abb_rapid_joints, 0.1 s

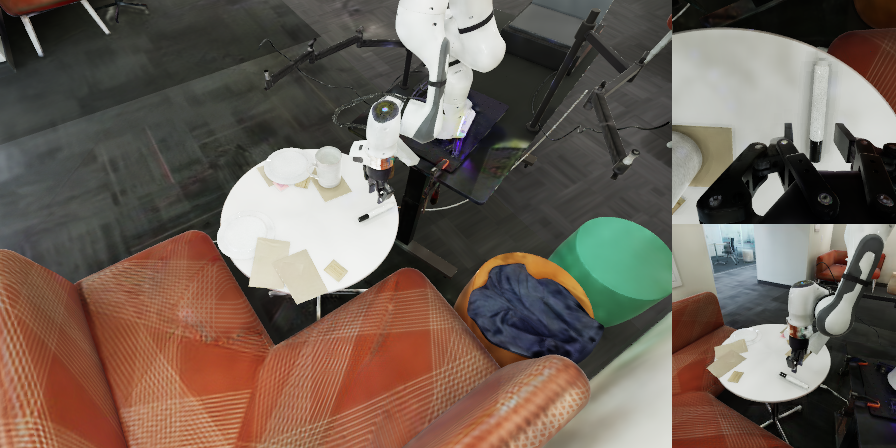R joints -18 15 16 -150 -13 163 30, 423 9 79, -2 1 -100, 35 94 0, 43. Camera 1084 396 1027, -43 -36 -83, -64 77 -1
MoveAbsJ [-17.5,14.8,15.7,-149.9,-13.0,163.2,29.6], vmax, fine, tool0;
g_MoveTo 43.2;

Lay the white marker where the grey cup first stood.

MoveAbsJ [-14.3,17.3,13.3,-148.7,-16.2,165.4,33.4], vmax, fine, tool0;
g_MoveTo 42.6;
